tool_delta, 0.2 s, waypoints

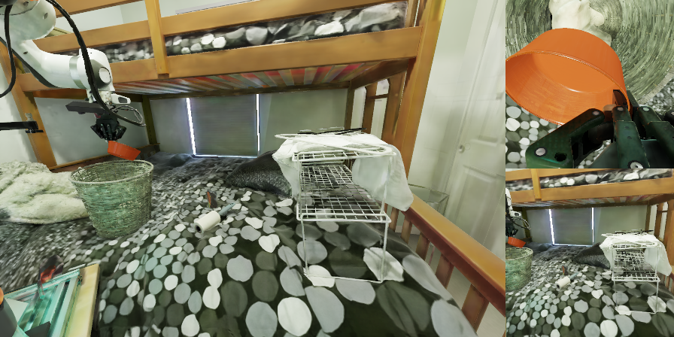R -595 119 788, -11 99 8, -99 -11 -1, 6. Camera 491, -1 30 96, 100 4 0

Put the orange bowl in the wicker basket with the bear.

R511491546501497500494
